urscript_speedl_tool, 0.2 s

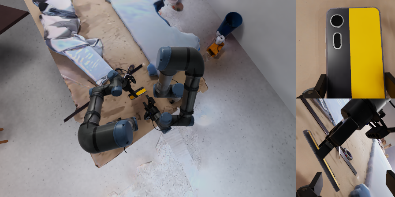R -25 988 148, -53 32 79, 27 -81 51, 87. L -116 1091 205, 47 83 -31, 51 -54 -67, 78. Camera 1163, 0 99 15, 100 0 0

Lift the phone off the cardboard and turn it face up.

speedl(in_tool([0.000, 0.000, 0.000, 0.00, 0.00, 0.00]), a=5) # right
rq_move(0) # right
speedl(in_tool([0.001, 0.030, -0.034, -0.57, -0.09, -0.43]), a=5) # left
rq_move(143) # left
